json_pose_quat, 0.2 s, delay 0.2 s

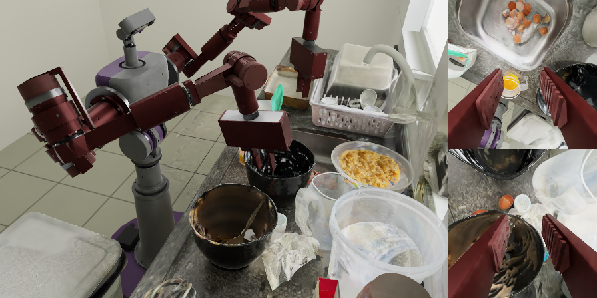R 548 -273 415, 24 16 -96, 97 -13 22, 31. L 572 123 454, 0 -1 -100, 57 -82 0, 36. Camera 699 -1010 975, -28 78 -56, 94 34 0
{"right": {"position": [0.548, -0.273, 0.415], "rotation": [0.021, 0.739, 0.657, 0.146], "gripper": 0.031}, "left": {"position": [0.572, 0.123, 0.454], "rotation": [0.003, 0.954, 0.299, -0.002], "gripper": 0.036}}

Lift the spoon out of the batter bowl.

{"right": {"position": [0.530, -0.314, 0.386], "rotation": [-0.030, 0.829, 0.544, 0.129]}, "left": {"position": [0.572, 0.124, 0.450], "rotation": [0.000, 0.955, 0.298, -0.005]}}
